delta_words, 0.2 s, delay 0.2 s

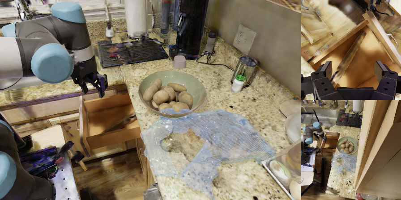R -215 442 492, 0 100 1, -94 0 34, 62. Camera 606, 0 70 71, 100 0 0

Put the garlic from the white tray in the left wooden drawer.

R right 87 up 13 away 6 tipnear 4 ccw 7 tipright 5
